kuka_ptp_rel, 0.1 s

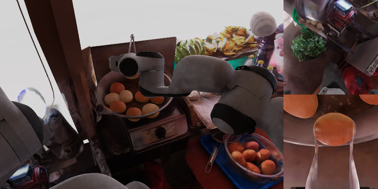R joints 54 46 -28 -74 -51 148 -46, 724 132 311, 85 -17 -49, 19 98 -1, 49. L joints 32 -59 15 -153 13 95 35, 154 512 408, 0 -1 -100, 75 -66 0, 78. Camera -242 279 983, 72 -15 -67, -20 -98 0

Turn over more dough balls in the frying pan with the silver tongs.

R: PTP_REL {A1 2.28, A2 1.28, A3 -2.78, A4 -1.10, A5 -2.95, A6 0.64, A7 5.16}
R: GRIP(47.6)
